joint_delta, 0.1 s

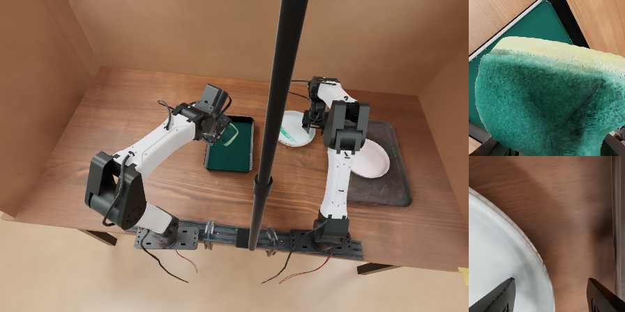R joints -2 139 114 -68 13 17, 449 -301 32, -7 -22 -97, -31 -92 23, 49. L joints -28 80 64 -41 -6 -78, 326 93 197, 52 -19 -83, 63 -56 53, 49. Camera -185 49 870, 52 -1 -86, 2 -100 2

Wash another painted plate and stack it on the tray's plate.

R500503491498497499501 L500500500500500500495
